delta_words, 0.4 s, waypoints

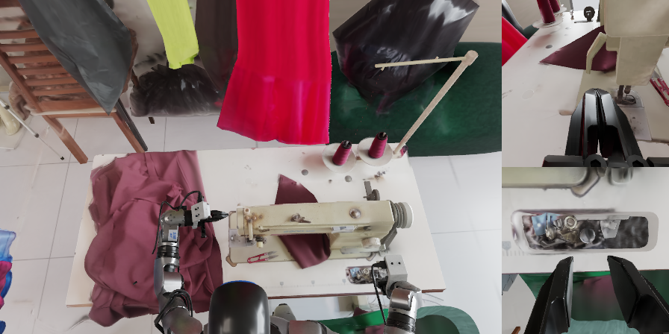R 389 1064 138, -3 93 36, 100 1 4, 31. L -93 1012 332, 94 29 17, 15 10 -98, 0. Camera 1122, -1 90 44, 100 1 0

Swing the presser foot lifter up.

R down 18 away 3 tipnear 1 close 1 L right 29 down 10 near 2 tipnear 1 tipleft 1
